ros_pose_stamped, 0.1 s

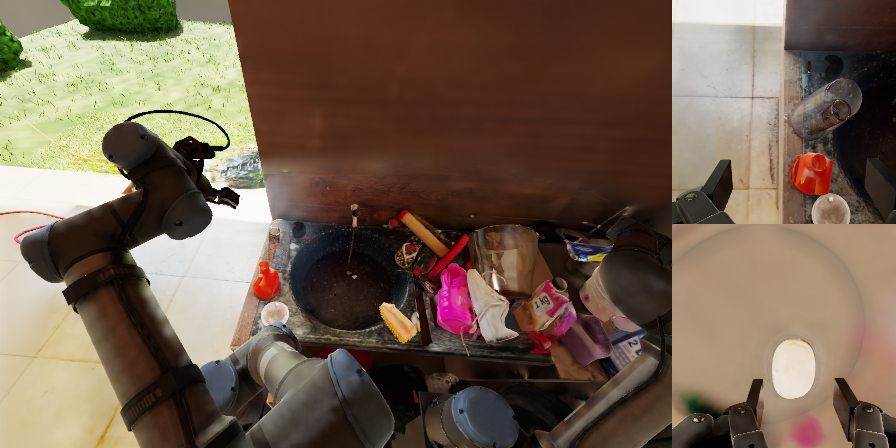R 412 -916 52, -6 18 -98, -91 39 13, 50. L 378 365 421, 48 -2 -88, 1 -100 3, 87. Camera -121 25 931, 67 4 -74, 8 -100 2
right_pose: {position: {x: 0.4123, y: -0.9160, z: 0.0521}, orientation: {x: -0.545, y: 0.833, z: 0.093, w: 0.024}}
right_gripper: {position: 0.0497}
left_pose: {position: {x: 0.3780, y: 0.3650, z: 0.4207}, orientation: {x: 0.969, y: 0.010, z: 0.247, w: 0.011}}
left_gripper: {position: 0.0870}

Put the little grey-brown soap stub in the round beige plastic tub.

right_pose: {position: {x: 0.4124, y: -0.9189, z: 0.1052}, orientation: {x: -0.545, y: 0.833, z: 0.092, w: 0.024}}
left_gripper: {position: 0.0876}
